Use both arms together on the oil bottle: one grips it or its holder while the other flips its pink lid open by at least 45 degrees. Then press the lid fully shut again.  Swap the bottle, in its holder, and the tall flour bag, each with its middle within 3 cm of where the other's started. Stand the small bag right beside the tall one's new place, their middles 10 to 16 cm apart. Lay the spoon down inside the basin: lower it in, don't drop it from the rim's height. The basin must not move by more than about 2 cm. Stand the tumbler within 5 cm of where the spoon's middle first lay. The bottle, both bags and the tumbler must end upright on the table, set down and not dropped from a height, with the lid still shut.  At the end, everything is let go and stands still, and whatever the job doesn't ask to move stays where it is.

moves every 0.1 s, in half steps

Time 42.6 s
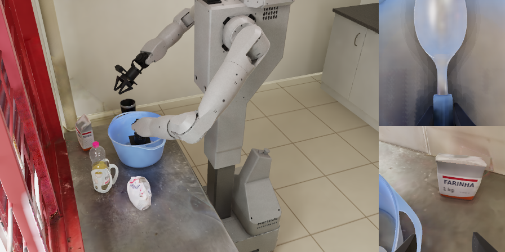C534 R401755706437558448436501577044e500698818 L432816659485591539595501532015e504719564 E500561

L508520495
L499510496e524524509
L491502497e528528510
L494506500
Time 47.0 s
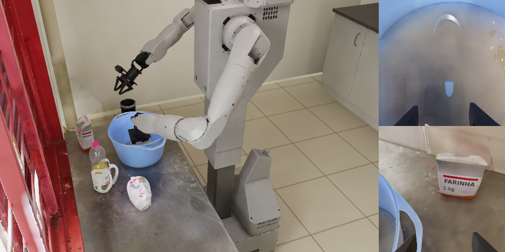C534 R402756705438559448436500577044e500699817 L432801656483588544594501533040e513720558 E500561

R497486461502496501500 L514430479512500502500
R494480470 L507450481508500503500
R492476459500496500500 L498446476509500505500
R494478445503492497500 L499436474511500504500
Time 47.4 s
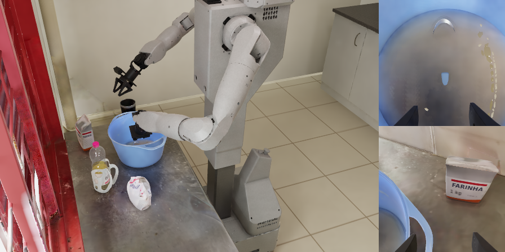C534 R402755698440561448434500575044e497704814 L434792653482585550594500533040e518717551 E500561

R495472426503488497500 L504424472515500505500
R489468447500492500500 L498446471509500505500
R488468445502490501500 L496454463507500505540e515462465
R493472436505488498500 L499450461511500504540e518458462
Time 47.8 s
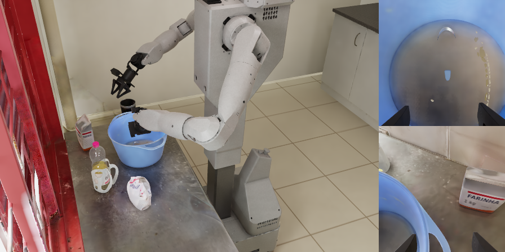C534 R402752688446564446429499570044e492711807 L435781648480580556594500533064e522711544 E500561

R498472418506484496500 L494436453513500505536
R489466436500490500500 L488452455507500505516
R486466440502492501500 L486464450507500505506
R490474435503490499500e443508458 L489470447511500504500
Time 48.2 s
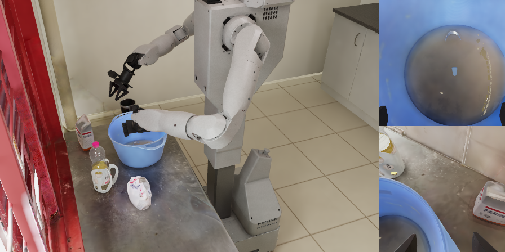C534 R402749675451567444423498564044e485718799 L433772640478575562595501532089e526705539 E500561

R496476422503488497500e435504451 L489466441513500505500
R489468443502492501500e444492467 L489478449508498503500
R481464440504494501500e441496457 L485486441506498502500
R485466429503490499500 L481486436509500503500
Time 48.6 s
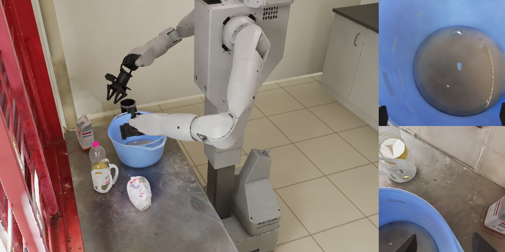C534 R401746664456569443420498559044e475718791 L431769631478571567595500532089e531702535 E500561

R491468418503488499500 L475482429513500505500
R494472440500492500500e448490460 L477488439507496505500
R496476441501492498500e443480463 L477494439505496504500
R488476440504492499500 L475492440509500503500
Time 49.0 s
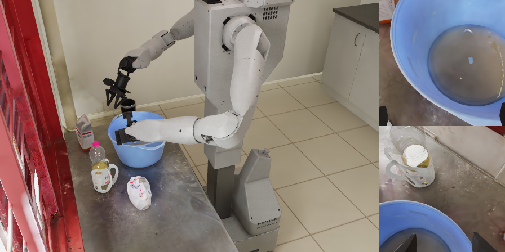C534 R402745651463572441415500553044e465719782 L427767619476566571595500532089e534700533 E500561

R474466431506492502500 L469492433511500504500
R491472437500492500500e448482456 L472494447507498505500
R502484435501488496500e445470459 L473494450509500503500
R490482439505488498500 L471496445513500505500e489490500
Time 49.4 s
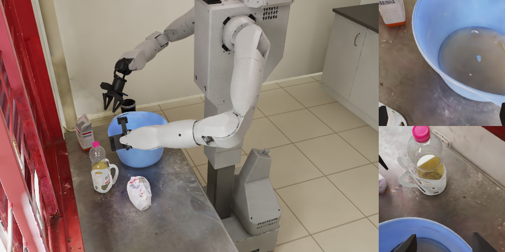C534 R402744639469575441412500547044e455717773 L422766609475559576595500532089e533700533 E500561

R474470431506490500500 L461500431513498505500e484492503
R490470439502490501500e439454457 L468496448507498505500
R500480441503488499500e443452458 L465496455511500506500
R486476440503490499500 L463496457517502506500
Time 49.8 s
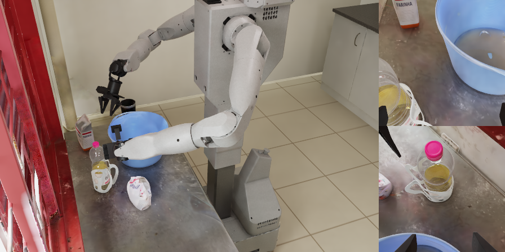C534 R401742629474577442409500541044e445711764 L416766597473552581595500532089e531700533 E500561

R479474435504492499500 L455504443517500506500
R493478449502492501500e457456459 L469506457511498504500
R499488455503492499500 L471510462511498504500
R488488457500494500500 L468510459515500505500
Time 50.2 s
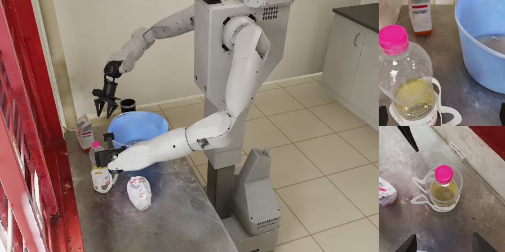C534 R399740619478578442407500536044e438705756 L409767587471543585595501532089e526702537 E500561

R485496458502496501500e467458462 L462510458513500505500
R499512457e468458465 L464510465511500504500
R490510462 L468508476511500504500
R477504468 L469506486511500504500
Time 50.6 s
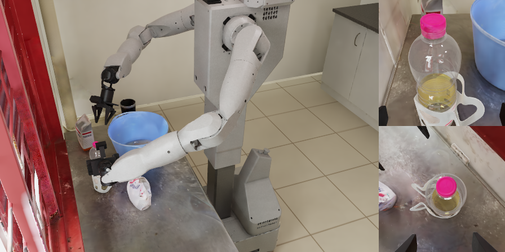C534 R397744613479579443406500534044e434700750 L402769579469536588594501533089e519706543 E500561

R489504479e481466482 L481508493506500502500
R502502488e479456494 L488510509
R497490497 L492508516
R482472496 L493506519
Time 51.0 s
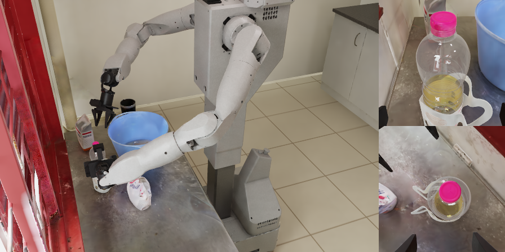C534 R398745611480579442406501534044e431696748 L399770580469534589594500533089e515708546 E500561

R490482498e483460500 L492506521
R497496501e483454500 L494506517
R497494503 L495508515
R488478498 L495508515
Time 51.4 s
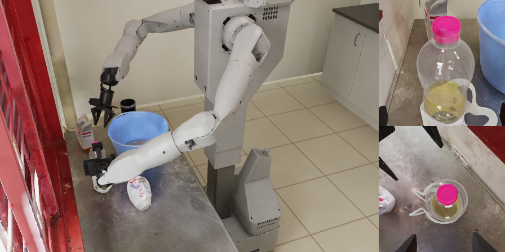C534 R397744610479579442406500534044e429692748 L398771583469533589594500533089e514709547 E500561

R496492499e490468498 L498506510
R503508503e490470498 L502502507
hold
R496488499
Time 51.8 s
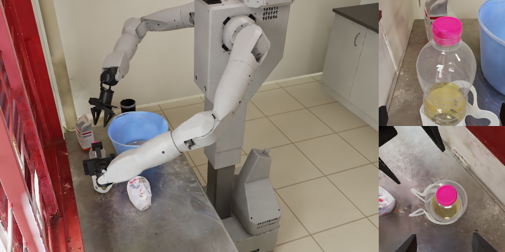C534 R397745610479579442406500534044e428689748 L397771584469533589594500533089e513709548 E500561

hold
hold
hold
hold
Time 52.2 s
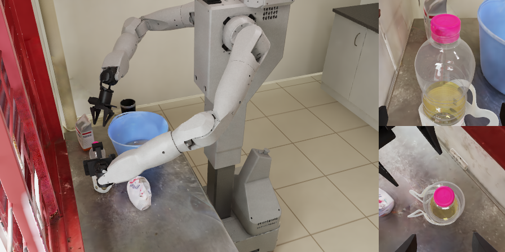C534 R397744611479579442406500534044e428688748 L398772584469533589594500533089e513709548 E500561

hold
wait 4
L494508517
L491520537
R497512490 L484528560
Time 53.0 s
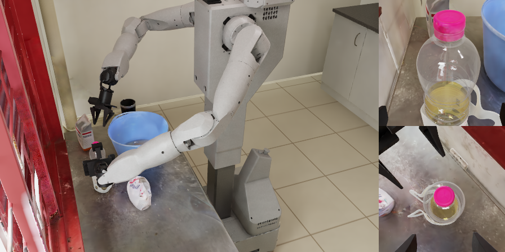C534 R397744611479579442406500534044e428688748 L396774586468534588594501534089e512710549 E500561

R492528482e494492476 L483530577
R493526485e493488478 L485516558
R499526474 L487510546
R492524463498498499500 L484510537
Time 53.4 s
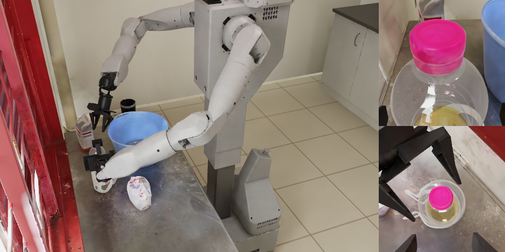C534 R394751608479579442406500535044e427688745 L393778599469533589595501532089e509713555 E500561

R488534464 L487512529
R497538467 L490510528
R504524478 L496506522
R505522481 L498500512500502500460
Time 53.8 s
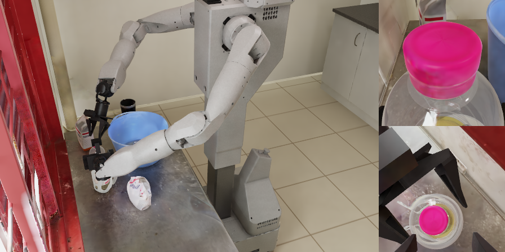C534 R392756604478579442406500535044e427690739 L392780603469533589595501532082e507714557 E500561

R502520482e507522479 L499498502500500500460
R499520480e508524477 L499496497500500500460
R509518486 L499498497500500500460
R509516488 L499498497500500500460
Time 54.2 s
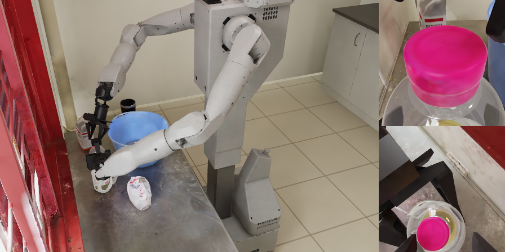C534 R391759601478578442406500535044e428693736 L391780604469533589595501532064e506714557 E500561

R504512489 L499498497500500500460
R502512488
R505516487
R503518486
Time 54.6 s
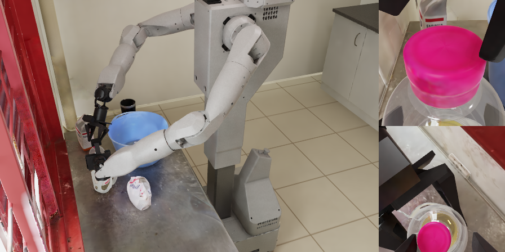C534 R391760599479578442406500534044e428694734 L391780603469533589595501532064e506714557 E500561

R503518491
R502510494
R503502497
R503500497
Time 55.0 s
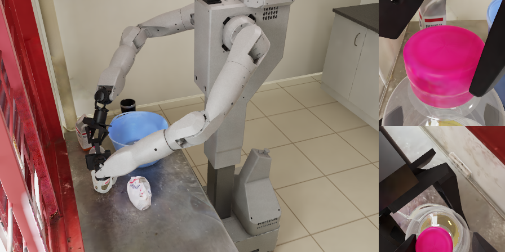C534 R391762599479579442406500534044e428695733 L391780603469533589595501532064e506714558 E500561

hold
R503500497
hold
hold
hold
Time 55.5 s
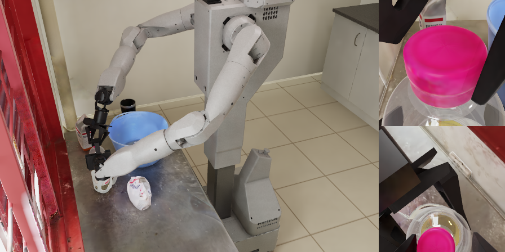C534 R391763599479579442406500534044e428695733 L391780603469533589595501532064e506714558 E500561

hold
hold
hold
hold
hold
L502496501
L502496501
L501496503
L500496500
hold
L502496501
L501496503
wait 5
R505496498500500500495
R510496495500498500495
R510496497501498498492
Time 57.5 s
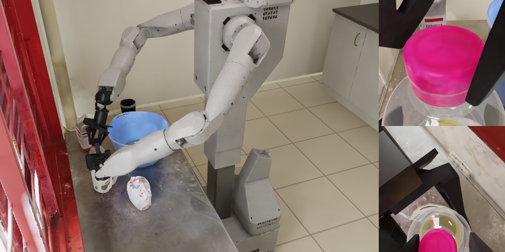C534 R392763598479579442406500534038e428695732 L391780603469533589595501532064e506714558 E500561

R507494498501500498492
R503494499500500500492
R502498501500500500492
R502498501500500500492
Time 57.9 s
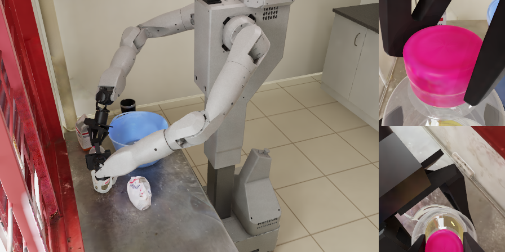C534 R392763598479579442406500534030e428695732 L391780603469533589595501532064e506714558 E500561

R500496500500500500492
R499498502502500501495
R499498502500500500495
R500494500497500508506
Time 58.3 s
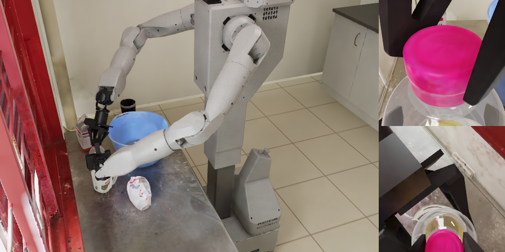C534 R392763598479579442406500534029e428696733 L391780603469533589595501532064e506714558 E500561

R500494500493500512500
R500492500487500523500
R499492502483500528500e520532528
R502490501482500532500e524540532
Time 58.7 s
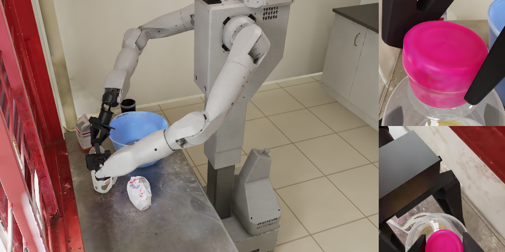C534 R392762597466569436407486534029e430699736 L391780603469533589595501532064e506714557 E500561

R505496504481500534500
R507498505481500534500
R506494502481500534500
R506494502481500534500e529538521
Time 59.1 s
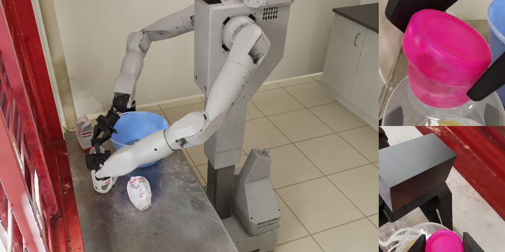C534 R392761598451550429413467537029e434705740 L391780603469533589595501532064e506714557 E500561

R503492503481500534500e532544518
R507498505481498534500
R509498505481498534500
R508496503481498534500
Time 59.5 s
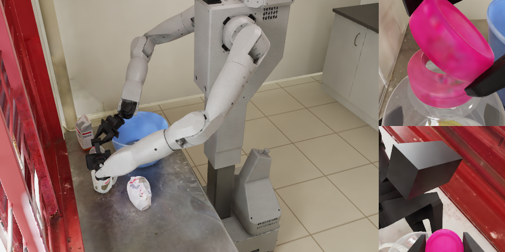C534 R393760598441527424423451542029e439712742 L391780603469533589595501532064e506714557 E500561

R506494502481500534500e532540501 L498496499
R504496501481500534500e535544498 L499496497
R508500501482500532500 L499496497
R509500499485500524500 L499496497
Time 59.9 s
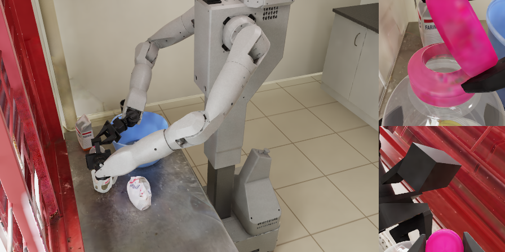C534 R394759599438503422437440549029e444719742 L391780604470533590595501532064e506715558 E500561

R507500498489498519500 L499496497
R505498498493498512500e518520496 L499496497
R503498497e515516499 L499496497
L499496497
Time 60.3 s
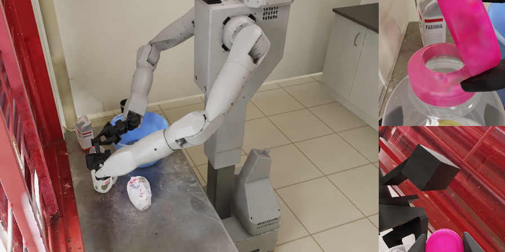C534 R394759599438495422441437551029e446722741 L391780604469532589595501532064e506715558 E500561

R504504499 L499496497
hold
L498496499
hold
hold
L501496498
hold
R501496498
R501496498
R501496498
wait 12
R500498500503500492500
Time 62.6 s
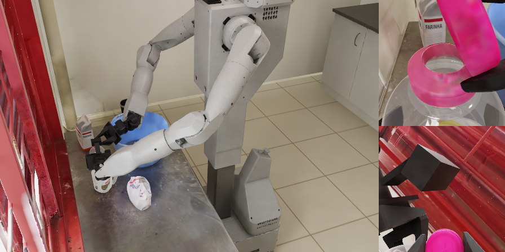C534 R394759599438495422441438551029e446722741 L391780604470533589595501532064e506715558 E500561

R500498500507500486500
R497500501513500477500
R495500502515500471500 L501496504
R495500502518500468500 L499496504
